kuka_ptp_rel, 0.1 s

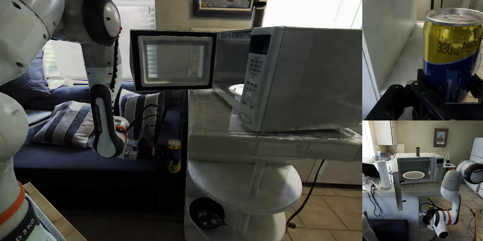R joints 22 51 2 -122 -104 104 -9, 544 2 375, 62 -75 -25, -77 -64 2, 58. Camera 22 -376 863, 75 51 -43, 58 -82 3

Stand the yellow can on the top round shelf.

PTP_REL {A1 -0.61, A2 0.48, A3 -0.53, A4 0.73, A5 -0.85, A6 0.61, A7 -0.07}
GRIP(18.6)
